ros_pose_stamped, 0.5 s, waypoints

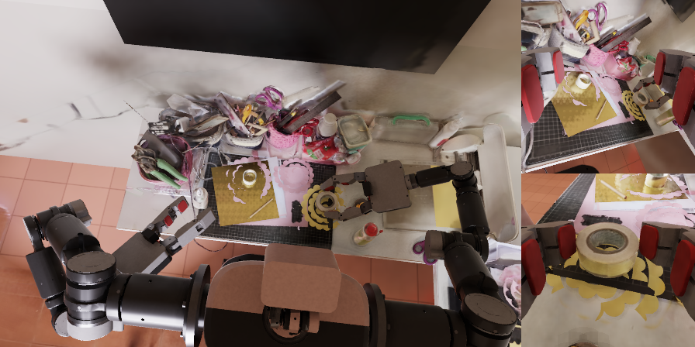R 367 -138 54, -18 84 -51, 98 19 -2, 64. L 258 252 230, 79 -56 -24, -36 -75 55, 106. Camera 6 58 1296, 33 2 -94, 11 -99 1
right_pose: {position: {x: 0.3673, y: -0.1383, z: 0.0541}, orientation: {x: -0.557, y: -0.666, z: -0.308, w: 0.390}}
right_gripper: {position: 0.0640}
left_pose: {position: {x: 0.2581, y: 0.2524, z: 0.2300}, orientation: {x: 0.788, y: -0.004, z: 0.504, w: 0.354}}
left_gripper: {position: 0.1060}

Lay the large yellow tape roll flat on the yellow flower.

right_pose: {position: {x: 0.3668, y: -0.1388, z: 0.0464}, orientation: {x: -0.556, y: -0.666, z: -0.309, w: 0.390}}
right_gripper: {position: 0.0631}
left_pose: {position: {x: 0.2595, y: 0.2541, z: 0.2306}, orientation: {x: 0.787, y: -0.004, z: 0.506, w: 0.353}}
